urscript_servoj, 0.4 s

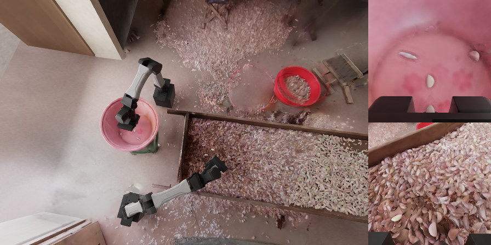R joints 36 132 128 -33 -15 -11, 471 -51 371, 47 67 -57, 82 -58 -1, 31. L joints -108 94 74 -48 -7 -15, -97 112 300, 0 -40 -92, -100 3 -1, 12. Camera 299 -158 1476, -6 28 -96, 98 22 0
servoj([0.6315, 2.2976, 2.2333, -0.5724, -0.2697, -0.1863]) # right
rq_move(149) # right
servoj([-1.8896, 1.6464, 1.2969, -0.8350, -0.1220, -0.2546]) # left
rq_move(214) # left

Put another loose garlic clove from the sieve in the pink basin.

servoj([0.6387, 2.3744, 2.3538, -0.6116, -0.2606, -0.1852]) # right
rq_move(148) # right
rq_move(142) # left
